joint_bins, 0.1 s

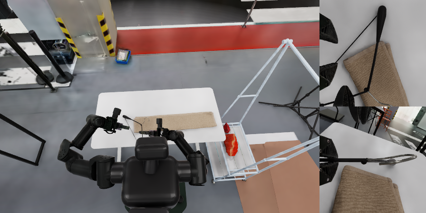R joints -16 -17 35 -91 -74 45 -2, 402 119 70, 29 84 -47, 31 -54 -78, 5. L joints -34 61 -34 -107 103 69 28, 423 234 130, 28 -32 -90, -36 -91 21, 38. Camera -141 -40 1411, 51 -1 -86, -2 -100 0

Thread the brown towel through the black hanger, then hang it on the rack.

128 128 128 134 127 127 136 0 128 128 128 128 128 128 128 98
